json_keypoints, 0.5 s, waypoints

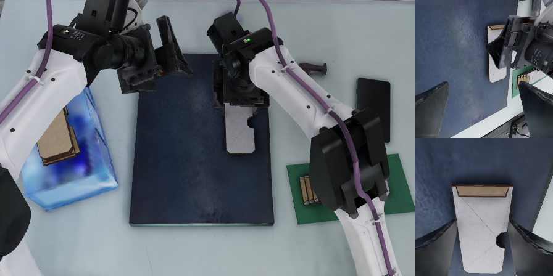R 424 -59 44, 25 0 -97, 3 -100 1, 62. L 421 84 177, 42 -51 -75, 3 -82 57, 84. Camera -4 2 880, 39 1 -92, 2 -100 0
{"right": {"points": [394.7, -58.5, 160.3, 423.2, -17.8, 43.7, 425.5, -99.3, 44.3]}, "left": {"points": [370.7, 144.9, 267.6, 422.1, 41.4, 206.5, 419.4, 126.6, 147.8]}}

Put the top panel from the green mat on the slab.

{"right": {"points": [401.6, -56.6, 158.4, 438.3, -23.2, 43.6, 439.1, -93.2, 44.9]}, "left": {"points": [370.6, 145.0, 267.5, 422.0, 41.4, 206.6, 419.5, 126.6, 147.7]}}
